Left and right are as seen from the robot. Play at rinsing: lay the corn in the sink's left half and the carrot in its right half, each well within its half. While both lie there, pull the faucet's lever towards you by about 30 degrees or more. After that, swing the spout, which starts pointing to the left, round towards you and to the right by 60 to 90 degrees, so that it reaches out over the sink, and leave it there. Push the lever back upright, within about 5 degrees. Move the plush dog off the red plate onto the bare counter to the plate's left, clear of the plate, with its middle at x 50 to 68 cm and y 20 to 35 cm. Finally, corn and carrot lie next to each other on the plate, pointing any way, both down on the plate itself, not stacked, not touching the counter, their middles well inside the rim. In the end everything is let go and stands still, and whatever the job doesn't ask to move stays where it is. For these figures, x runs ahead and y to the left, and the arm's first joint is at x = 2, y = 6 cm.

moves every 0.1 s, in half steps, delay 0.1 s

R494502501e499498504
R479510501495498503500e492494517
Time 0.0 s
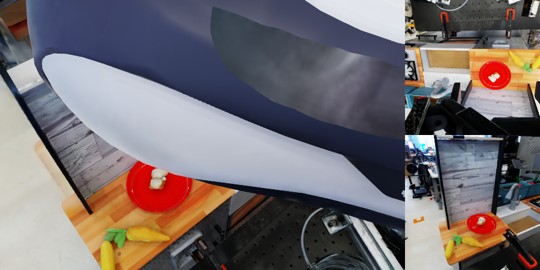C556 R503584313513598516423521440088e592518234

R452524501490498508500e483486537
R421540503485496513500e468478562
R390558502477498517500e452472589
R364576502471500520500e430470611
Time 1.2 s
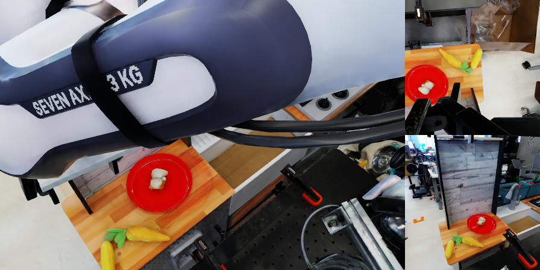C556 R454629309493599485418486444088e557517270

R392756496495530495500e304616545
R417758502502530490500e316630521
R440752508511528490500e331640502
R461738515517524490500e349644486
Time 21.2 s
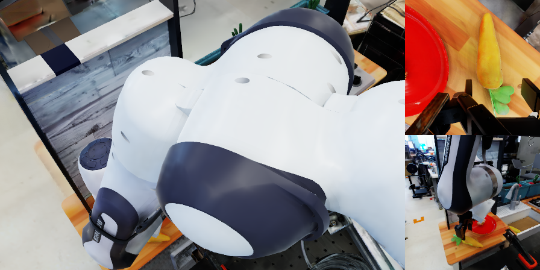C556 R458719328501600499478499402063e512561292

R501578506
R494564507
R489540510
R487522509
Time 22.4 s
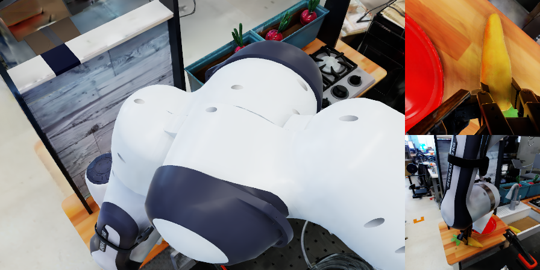C556 R458730329501600500478500402029e509571294

R500500498500500502472
R501500496
R501498494
R501498494
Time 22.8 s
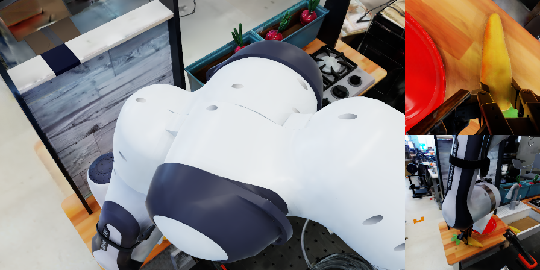C556 R458731329501600500478500402029e509571294

R501498494
R503496497
R503494497
R501446496
R499400494
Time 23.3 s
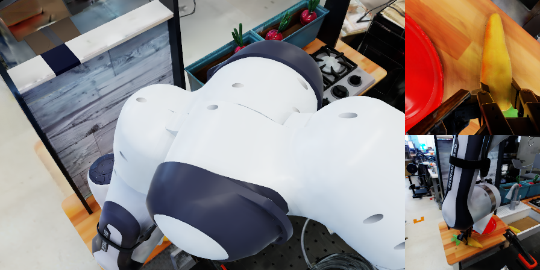C556 R458731329500600500478500402028e510570294

R502402492
R506418491
R513448489
R515474487498500493490
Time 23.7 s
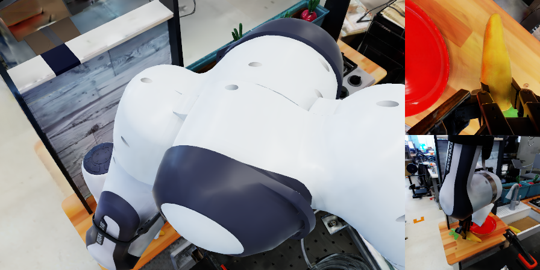C556 R456721329498600501478500402028e512563293

R515486489498500493490
R508490494
R502490499
R500492502
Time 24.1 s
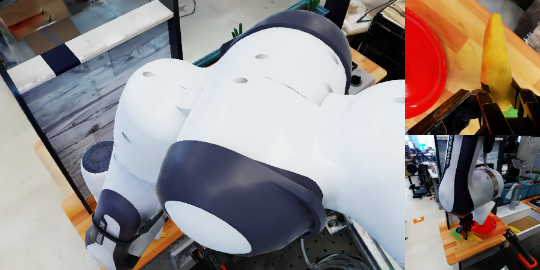C556 R458719327500600499479499402028e513561293

R499494504
R501498504
hold
hold
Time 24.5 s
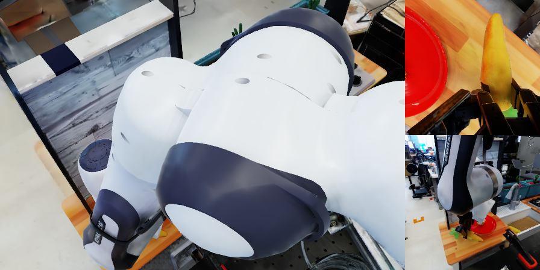C556 R458718328501600499479500402028e513560292

hold
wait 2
R520492519
R540484539
R559476555500498500490
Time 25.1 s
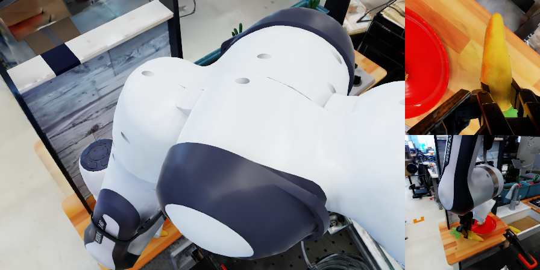C556 R459718328501600500478500402028e513560292

R550476547
R556474551499494504490
R558476551499492504490
R564476557499492504490
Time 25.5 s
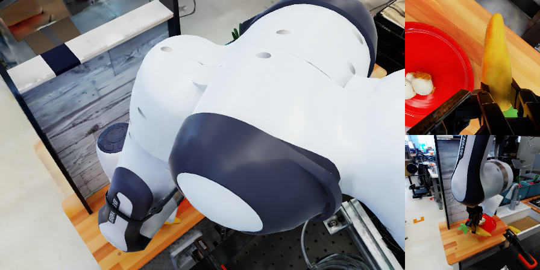C556 R467715336503600500477501403028e517557296

R549480545501492504490
R550484549501492506490
R554488550501492506490
R562490558501492506490
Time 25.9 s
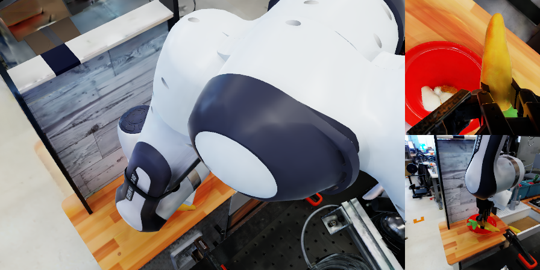C556 R476713344503600500477500403028e521554300

R546492546501492506490
R547492551501492506490
R547494551501492506490
R554494556501492506490
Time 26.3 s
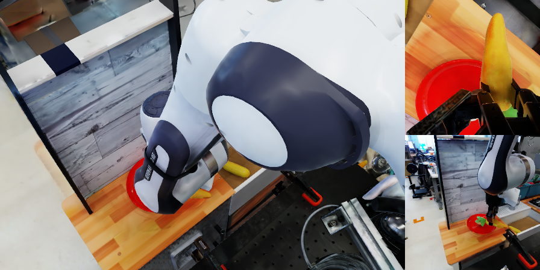C556 R486712352503600500478501402028e526553305

R542496545501492506490
R545496550501492506490
R547496553501492506490
R553496560501492506490
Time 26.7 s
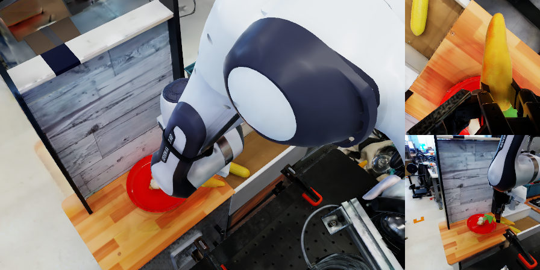C556 R495712359504600500479500402028e530552309

R540496549502492507490
R541496551502492507490
R543496554502492507490
R551498562501492506490
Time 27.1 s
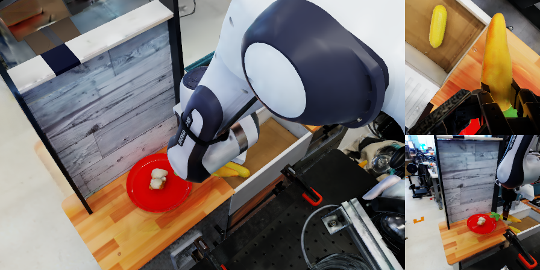C556 R504712367504600500480501402027e535552313

R539498553501492506490
R542498557502492507490
R543498562502492507490
R547500569502492507490
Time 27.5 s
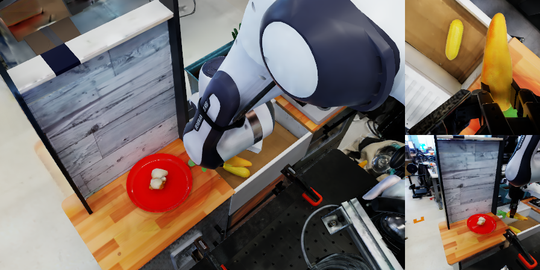C556 R513712373504600500480501402027e540552317

R533500558501492506490
R539502561501492506490
R542506564501492506490
R549508570499492506490
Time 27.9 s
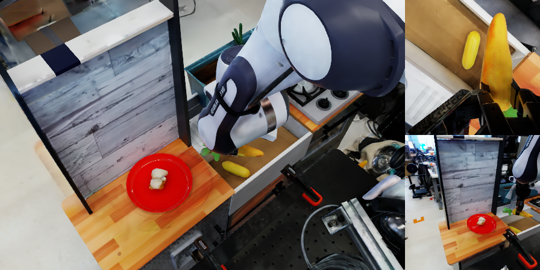C556 R521711381503600501481502402027e545552320

R537510558499492504490
R541514561499492504490
R542516566499492504490
R550518572499492504490
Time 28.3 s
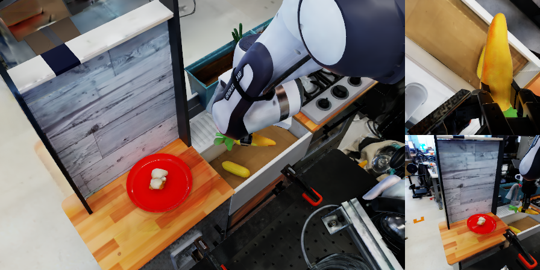C556 R530710388503600501482502402027e550553324

R539518561499494506490
R542518566499494506490
R543518568501492506490
R551518576501492504490
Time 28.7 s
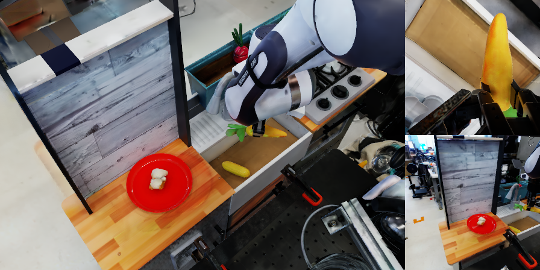C556 R538710396503600501482502402027e555554327

R538518563501492504490
R540530563499492504490
R542542566499492504490
R548550573499492504490
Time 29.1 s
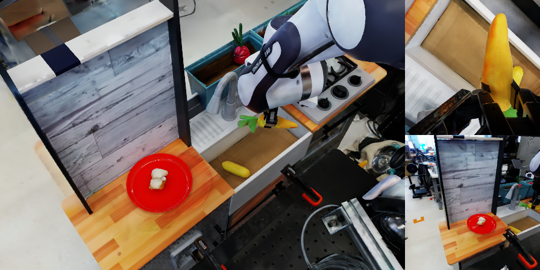C556 R547710403503600501483502401027e560557330

R534546562501492504490
R526566554501494506490
R516584545501494506490
R512602542501494506490
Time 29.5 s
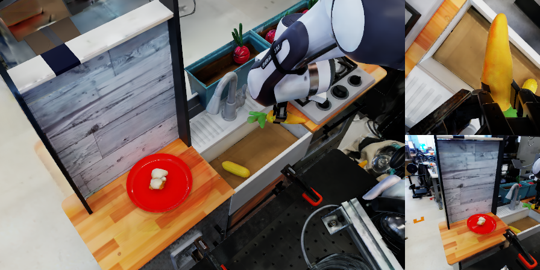C556 R554714409503600501484502401027e563562333

R508588537501494506490
R500594533501494504490
R495600530503494505490
R491610529503494505490
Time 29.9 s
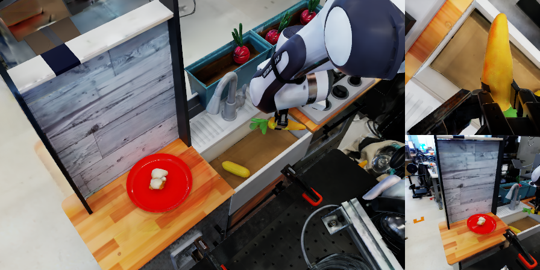C556 R556726411503600500484500401027e565573337

R491592527504494507490
R491592527504496507490
R491584527506496508490
R491580527506496508490
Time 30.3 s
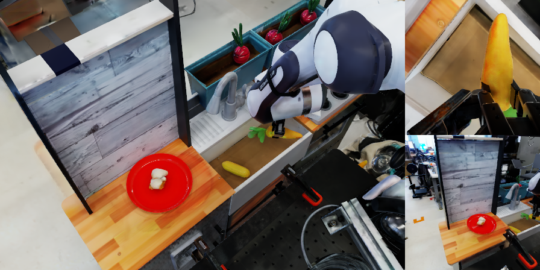C556 R556737411504600499485499401027e564583339

R491574527506496508490
R492566525506496508490
R492558525506496508490
R492550523506496508490
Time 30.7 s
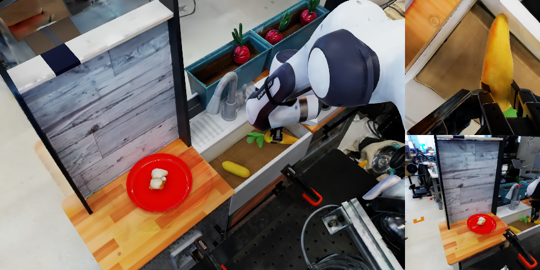C556 R556744412504600499485499401027e564590340

R492540523506496508490
R493538521506496508490
R493536521504496507490
R493538519504496507490
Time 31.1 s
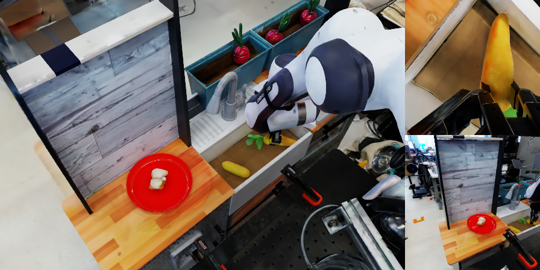C556 R556748412504600499485500401026e564594340

R494540517504496507490
R494536515504496507530
R495532513504498507530
R494526515504498507530
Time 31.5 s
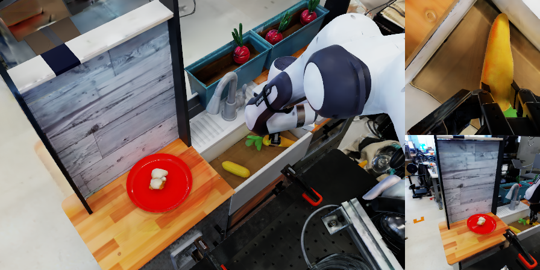C556 R556750413504600499485500401030e564596340

R494522515504498507522
R494520515504498507514
R495520513504498507505
R497518512505496505500
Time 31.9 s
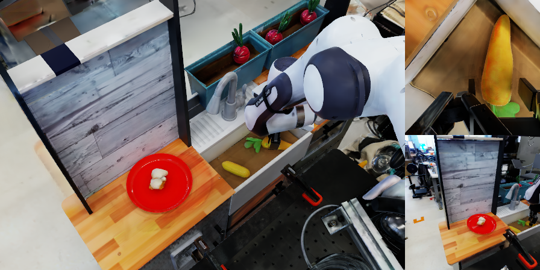C556 R556751413503600500485500401056e565598340

R498516508
R497510505
R495502503
R496498501
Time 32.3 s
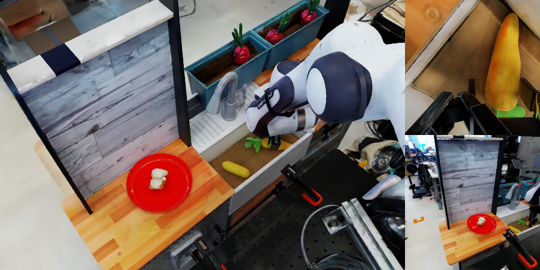C556 R556753414501600502486502401056e566600340

R498494500
R500494498
R503496497
R503496497
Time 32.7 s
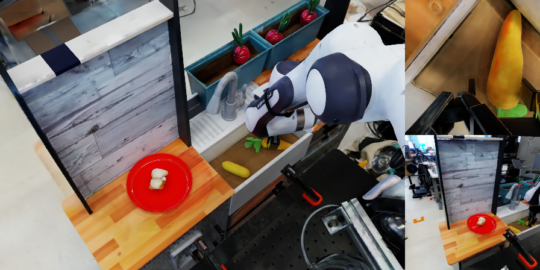C556 R555753415500600502487502401056e566601340

R503496497
R503496497
R503496497
R501496496
R501496496
R501496496
R501496496
R501496496
R501496496
R503496497
R503498497
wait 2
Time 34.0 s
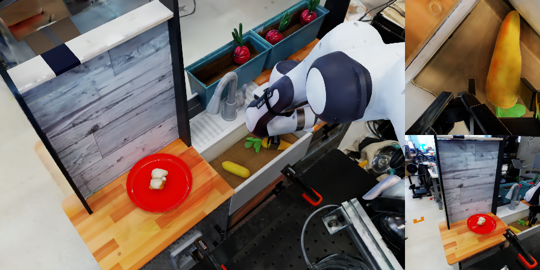C556 R555753415501600502487502401056e566600340

hold
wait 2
R499454504502498509500
R499408506504496515500
R496364507506492524500
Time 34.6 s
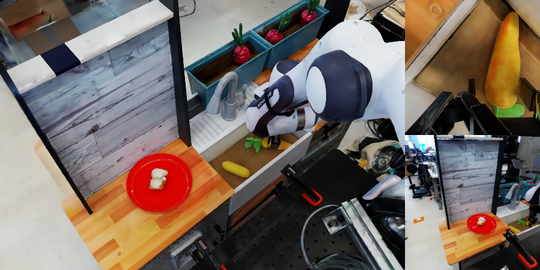C556 R555751415500600503487503401056e567597340

R493336504507488529500
R486338505512488534482
R481350504516488535482
R474378504524490539484
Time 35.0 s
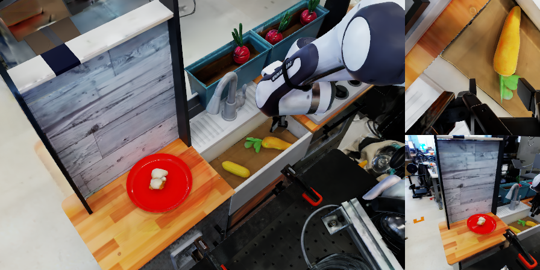C556 R555734419490599507490506401054e574583340

R471402507529490540494
R469420517533492543500
R469428527535494543500
R466432539537496544500
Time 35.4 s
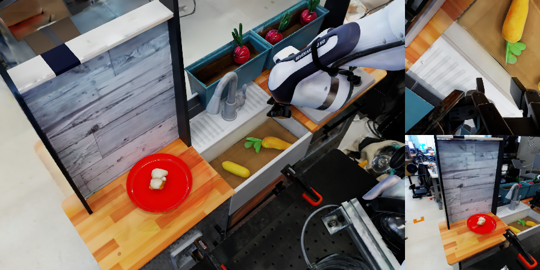C556 R549716420469593519492518402038e593573337

R463436549539498544500
R464460553533500535500
R471480553525502525500
R476494550519502517500
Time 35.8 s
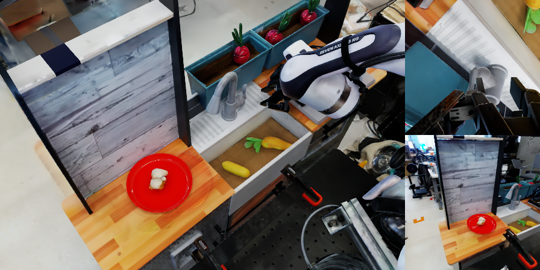C556 R543707423452582531491530405038e609577333

R478500548514502512500
R485498552512504511500
R494498552510504509500
R500500551510504509500
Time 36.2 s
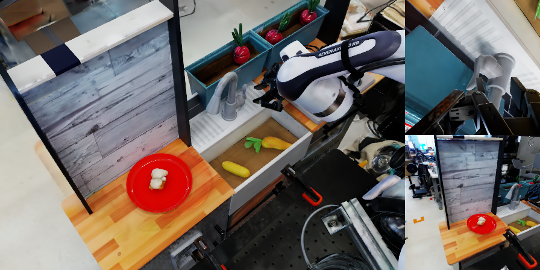C556 R538706425447578534490533406038e612582333

R502502550511504507500
R503502546511504507500
R508504541509506506500
R511504538507506506500
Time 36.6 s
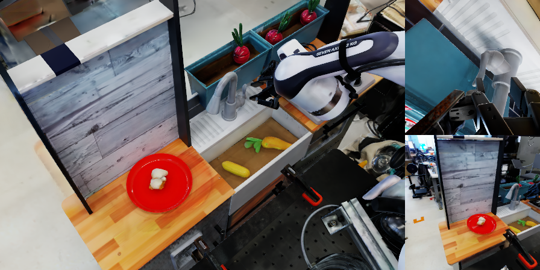C556 R536705427446577535490535407038e612584334

R516502537507506504500
R516502535507504504500
R516500535507504504500
R517502533507504504500
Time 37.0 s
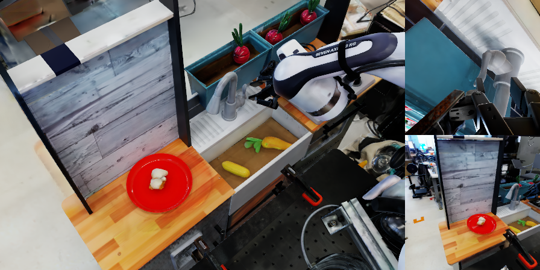C556 R535706428446576535489535407038e612585334

R516502529505504503500
R510504519
R503504511
R497500503
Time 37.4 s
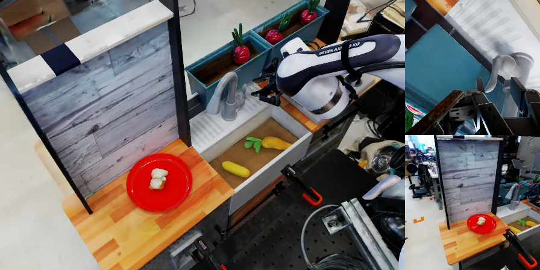C556 R538706432445574538487538408038e613588334

R496498499
R497496497
R499498498
hold
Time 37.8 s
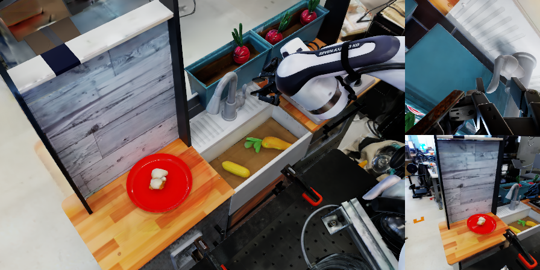C556 R537706432445574539486538408038e613589334

R501500496
R501500496
R501500496
R501500496
R501500496
R487512509
R475524525
R467530525
R461536524
R461534509
R464528497
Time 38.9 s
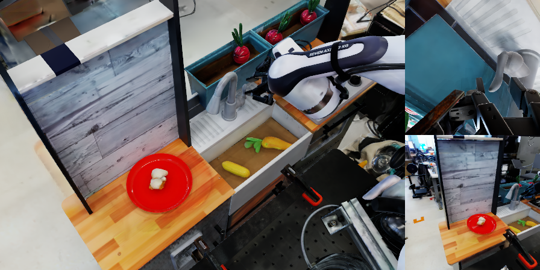C556 R532708434445574538489539409038e609591335

R475522492498506501500
R483518492498506501500
R502518484496506501500
R510520476495506503500
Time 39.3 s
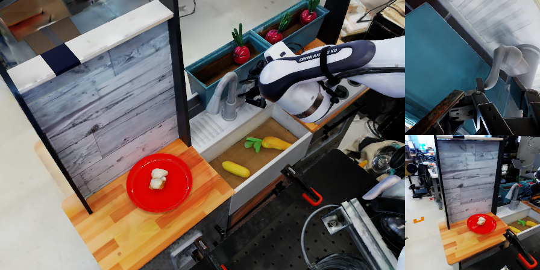C556 R528710433445574539489540409038e606592337

R510520476495506503500
R515518473495506503500
R515514473495504503500
R517512473495504503500
